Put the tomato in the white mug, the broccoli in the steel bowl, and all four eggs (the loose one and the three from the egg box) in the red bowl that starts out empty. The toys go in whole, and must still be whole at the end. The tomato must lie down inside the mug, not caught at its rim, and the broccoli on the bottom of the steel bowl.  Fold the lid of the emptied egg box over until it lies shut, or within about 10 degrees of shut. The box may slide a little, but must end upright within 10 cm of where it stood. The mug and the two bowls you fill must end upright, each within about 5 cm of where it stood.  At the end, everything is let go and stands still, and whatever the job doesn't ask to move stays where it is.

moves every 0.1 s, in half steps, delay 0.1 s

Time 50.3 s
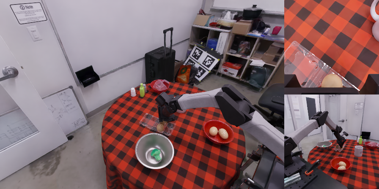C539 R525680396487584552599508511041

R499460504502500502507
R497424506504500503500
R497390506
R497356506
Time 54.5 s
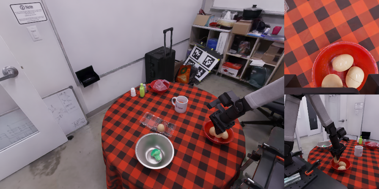C539 R597670368480593531585501552040

R501554496498506496500
R501542494496506497500
R501532496496504497500
R501522496498504496514
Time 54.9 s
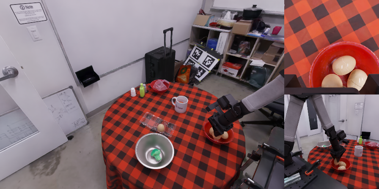C539 R597675368480593531585501552040

R503520496496504497513
R505522491496504497508
R505522489493504495500
R505520489493504495500
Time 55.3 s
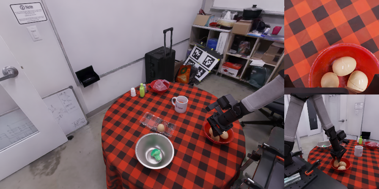C539 R596675369479593532585501552052

R505512493496504497500
R502504500
R502498504
R499466508504502499500
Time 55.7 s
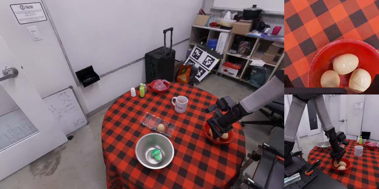C539 R597678367481594530586501551053

R498434512506500501500
R481414510504496501500
R464400515502490502500
R413420527505478505500
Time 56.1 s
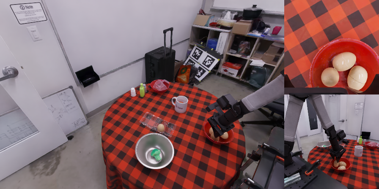C539 R596672368482594530586500551053

R379448528503466506500
R356474523503460508500
R351496519499456506500
R357510514497454504500
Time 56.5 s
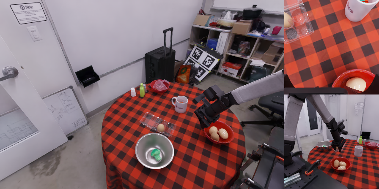C539 R575663375473590533576499564053

R355508519497450504500
R352500523499448506500
R348498524501446506500
R357498518499450506500
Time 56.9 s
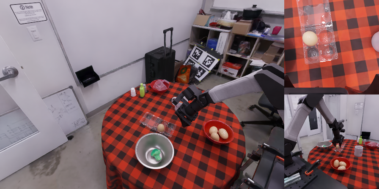C539 R550665382463588529560499580053

R366504511499454504500
R403508500494462501500
R435510494494468497500
R476510485491478495500
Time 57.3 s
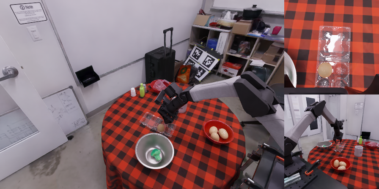C539 R526665387453585524543498590053

R500510484491484493500
R510508481491488495500
R506506485492490497500
R503504490494492499500
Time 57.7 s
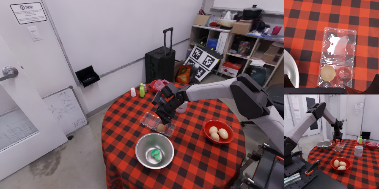C539 R525665387454586521539498592053

R503504490494492499500
R501504494494494499500
R501502496
hold
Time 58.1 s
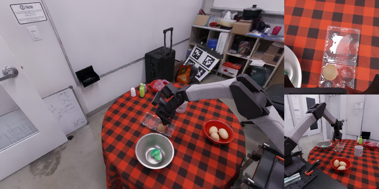C539 R524666385454587518536500593053

hold
hold
hold
hold
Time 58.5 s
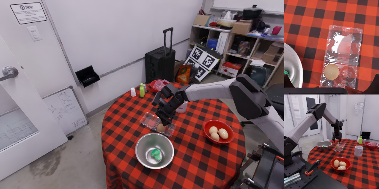C539 R524666385454587516535501594053

R492518503
R486538504502498500500
R481552507
R479558507
R473546511504498503500
R466530514507498507500
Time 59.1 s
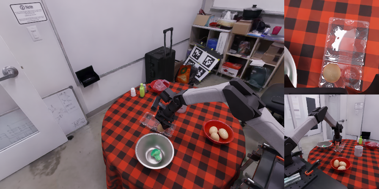C539 R525675384457589513535503594053

R460518519509498509500
R460514519511498509500
R466508514509500509500
R473502510509500507500
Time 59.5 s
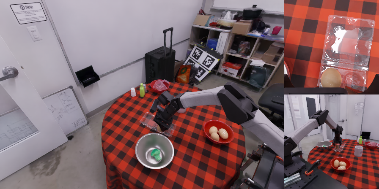C539 R523680385456589513535503594053

R479498509507500507495
R479494511507500507495
R481494510507500507495
R481494510507500505495
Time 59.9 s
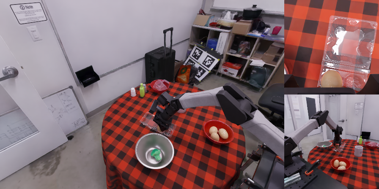C539 R522681385456589514534503594046

R483496508507500505495
R489498505504500503495
R494500503502502502495
R500500502502502500495
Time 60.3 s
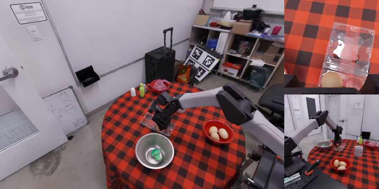C539 R519680386453587516534501594040

R501464504502502502495
R497428508504502503495
R499394506504502501495
R501358504504502501507
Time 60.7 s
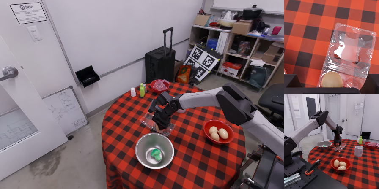C539 R519680386453587516534501594039

R513328506504504503500
R523308509505506505500
R568338499504518503500
R617384485500530498500
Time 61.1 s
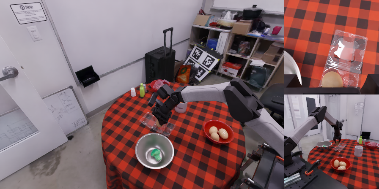C539 R519665386452586517534501594039

R666442473493542493500
R679478481493548491500
R676488490497550494500
R664480493504548498500
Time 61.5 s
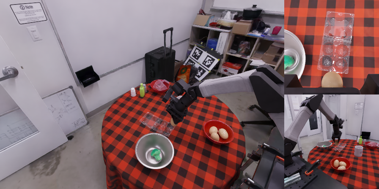C539 R543659379461590518549504587039

R655468494508548501500
R649460497510548503500
R649464497510548503500
R655472494508548499500
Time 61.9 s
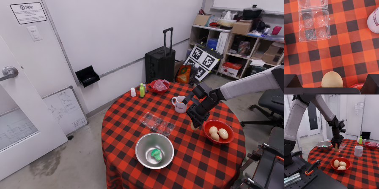C539 R569661374470593523567504574039

R652480489508544497500
R647484485506540497500
R617492483503530496500
R591498484501524496500
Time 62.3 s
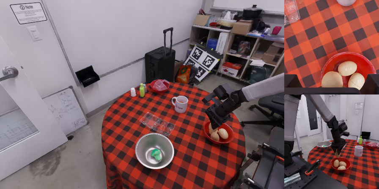C539 R593662370478594527582503557039

R549494492504512498500
R528486494504506499500
R516480500506502499500
R514478502508502499500
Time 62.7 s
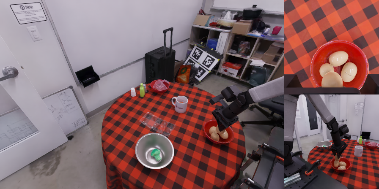C539 R600664368481595527586502551039

R514478500508502499500
R514478500506502499500
R512482500
R510490501
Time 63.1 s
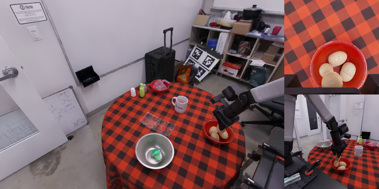C539 R601662369481594529586502551039

R507498495
R505502491
R503502492
R501502494
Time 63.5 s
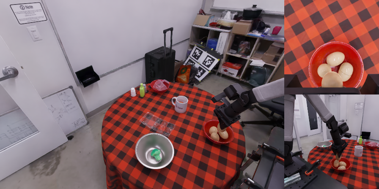C539 R601661369482593531586501550039

R501500496
R501500496
hold
hold
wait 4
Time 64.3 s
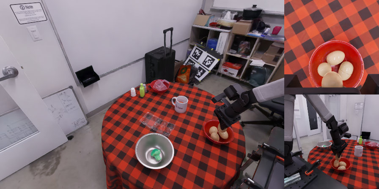C539 R602661369482594530586501550039

hold
hold
R503518494
R508536487
R512552482
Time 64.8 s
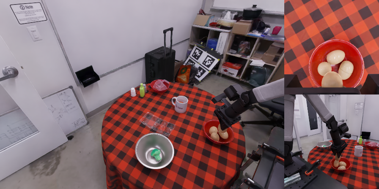C539 R602662368482594529586501550039

R509560491
R503558506506500503500
R496558515506500503500
R494556515506498503500
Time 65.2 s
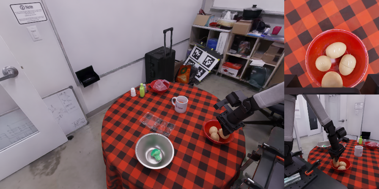C539 R605668363483595528587501550039

R492552515506498503500
R494540513504498503500
R493530511
R493522511502500504514
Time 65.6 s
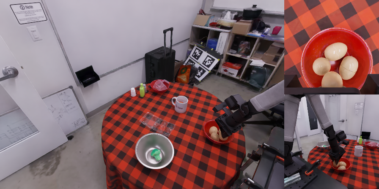C539 R605673364483594529587500550039

R495520507502500502513
R494522503500500502508
R496522501
R496518499
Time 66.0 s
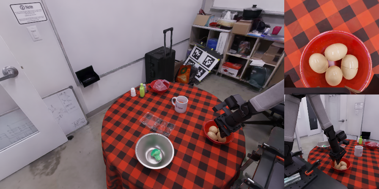C539 R605674365482594531587500550051

R496510499
R496504502
hold
R496470502502500502500
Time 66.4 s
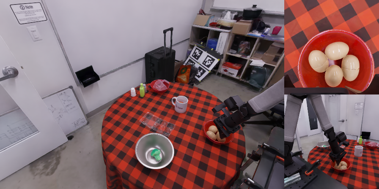C539 R605676366482594531587500550051

R495440507504498501500
R485406508
R471380510504498501500
R443398515513494510500
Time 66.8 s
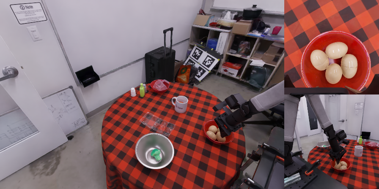C539 R604670366482593532587500550051

R419430512521488520500
R392466508528486527495
R367484519537484534495
R347486536546484543495
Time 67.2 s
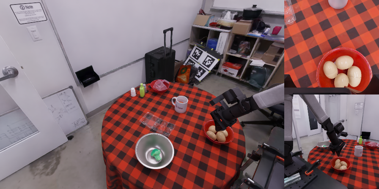C539 R593662368473588540583500556046

R333482554552484548500
R336486559553486550495
R340484557555486551495
R342480559557486551495
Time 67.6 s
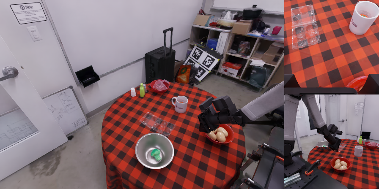C539 R571665372454572552576502565039

R342476559557486551500
R340474559555488549500
R335466568557488551500
R357452567550492546500
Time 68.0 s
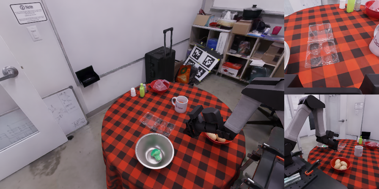C539 R550673376437551559569502573038

R390450554544496541500
R434448539530500528500
R461456525519502520500
R478466515509502511500
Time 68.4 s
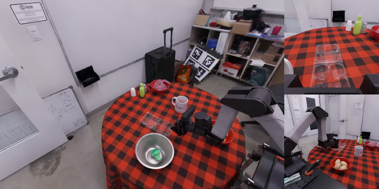C539 R535671382428529563566499576038

R481474510507502507500
R483480508505502505500
R483482508505502505500
R485484508503502506500
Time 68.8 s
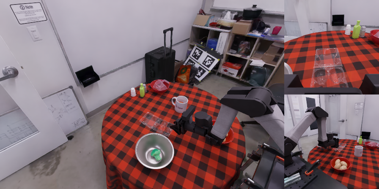C539 R534669383428526564566499575038

R488490504
R496496501
hold
hold
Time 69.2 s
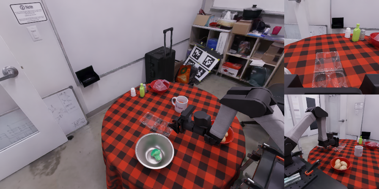C539 R533668384427523565566499575038

hold
R487514508
R472528516
R464540521
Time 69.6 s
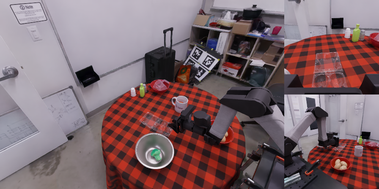C539 R531667385427522565567499575038

R468552516
R479556511495500493500
R485556512493500491500
R487554512493500491500
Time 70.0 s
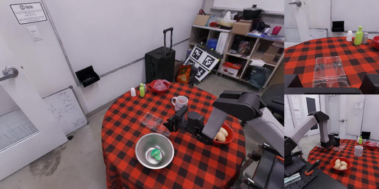C539 R525671389427518565566499575038

R489554511493500491500
R497550504491500489500
R505544495491500489500
R509538491491500489494
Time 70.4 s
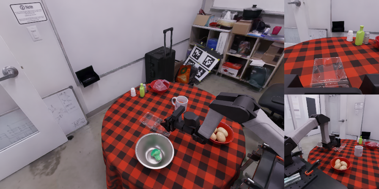C539 R522673392427518566566499575038

R509534491493500491494
R509534491493500491488
R509534491493500491488
R509532493493500491488
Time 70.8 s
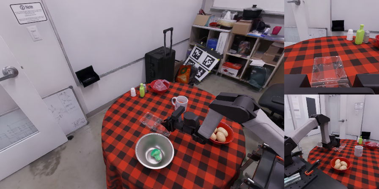C539 R522674392427519565567499575019

R505524495495500493492
R504512498498500496491
R502506498498500498495
R502506500498500498495
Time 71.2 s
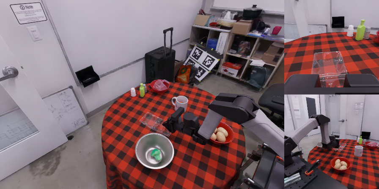C539 R523677391427522565567499575008

R502506500498500498495
R500484500495500491504
R498460502490500485500
R504456498478500469500
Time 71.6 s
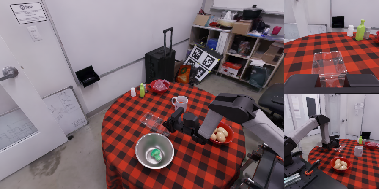C539 R523677391428524565567499575008

R507452493470500455500
R514464486463498446500
R518480482460498439500
R523488479457498435500
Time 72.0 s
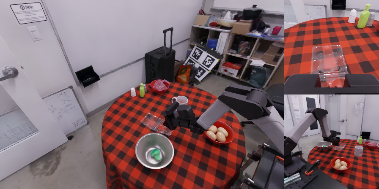C539 R523675390436549559567498575008

R535496471455498431500
R542500466453498431500
R544506464455498433500
R548522464458498437500
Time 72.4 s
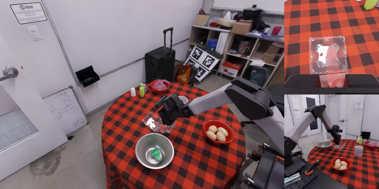C539 R523672390454576546565494576008

R557544454458498439500
R562552450461498447500
R555540457468498456500
R540524469480498470500
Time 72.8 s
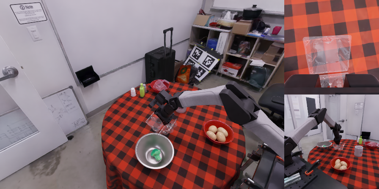C539 R526676387474591531563491577008

R524510483490496485500
R505466495500496498500
R491430507509496509500
R486420518519498524500
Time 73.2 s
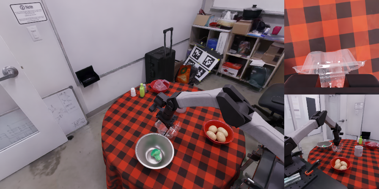C539 R531678383484596524562491578008

R483412526529500537500
R465406543544500557500
R438402566558500577500
R423418574566498586500
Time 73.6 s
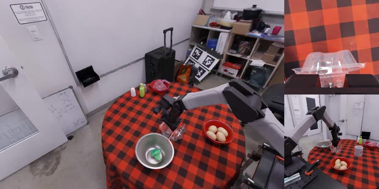C539 R537677378480594527563491577008

R420434581568498592500
R418436583569498594500
R423434578567498594500
R436446569562498589500
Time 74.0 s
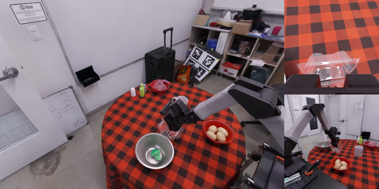C539 R532678382454575548565491576008

R447456559557498583500
R459474546547498571500
R478492529538498558500
R500500500500500500500
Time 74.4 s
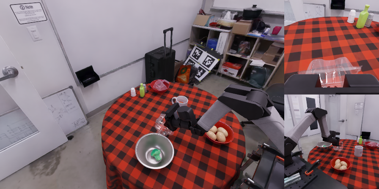C539 R525676389435545562567494574008

R500500500500500500500
R513494492491500489500
R513494492491500489500
R513494492493500491500
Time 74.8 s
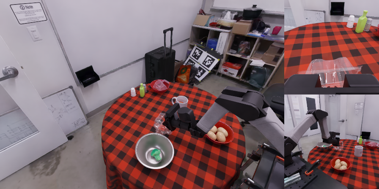C539 R523676390434540563567495574008

R511494493495500493500
R511494493495500495500
R511494493495500495500
R513494492496500497508
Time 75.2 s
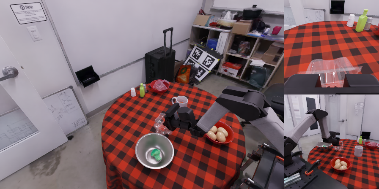C539 R523676390434541563567495574008

R515494490
R517494490500500502500
R515494492505500505500
R513494492507500507500
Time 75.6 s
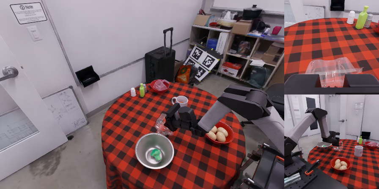C539 R525676388435544562567495574008

R513492492507500509500
R513494492507500511500
R515494492507498511500
R513494492509498511500
